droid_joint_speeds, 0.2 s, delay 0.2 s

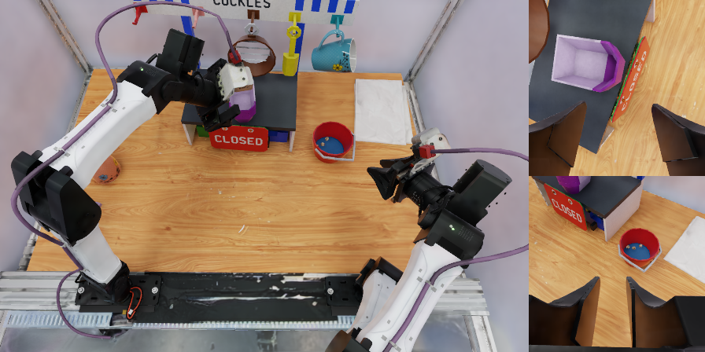R joints -39 37 46 -43 -66 -33, 218 -290 263, 83 51 -23, 52 -85 2, 29. L joints -28 102 100 -45 22 43, 395 46 231, 37 -63 -68, -93 -27 -26, 77. Camera -112 -39 855, 46 -1 -89, 0 -100 2

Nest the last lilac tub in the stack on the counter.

[0.00, 0.00, 0.00, 0.00, 0.00, 0.00, 0.65, 0.01, -0.68, -0.90, 0.26, -0.79, -0.84, 0.03]
